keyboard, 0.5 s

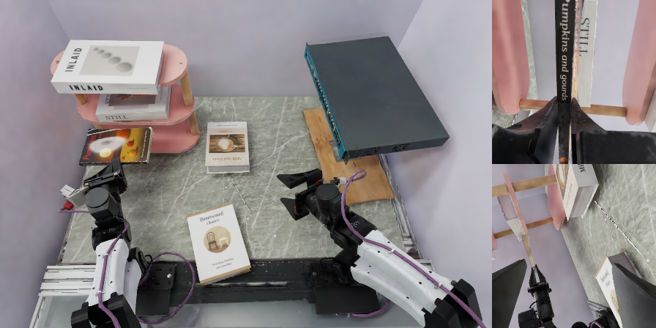R 131 803 405, -42 43 80, 19 90 -39, 88. L -376 760 465, -39 8 92, -1 -100 8, 12. Camera 966, 1 85 52, 100 -2 0

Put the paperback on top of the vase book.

L> d5 r41 w38 i4 e1 j1 x12
